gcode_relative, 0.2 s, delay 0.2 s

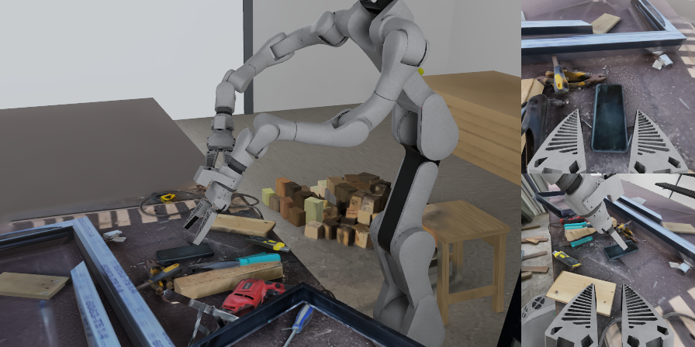R 495 -125 159, 29 61 -74, 92 -40 2, 51. L 641 95 75, 58 0 -81, 2 -100 1, 104. Camera 1011 1755 888, -32 -88 -34, -94 34 0

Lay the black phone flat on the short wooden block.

T1 G91 G1 X0.5 Y-1.4 Z-0.1 A-0.2 B-0.3 C-0.2 S52.4
T2 G91 G1 X0.3 Y3.7 Z-0.9 A0.4 B0.0 C0.1 S105.9
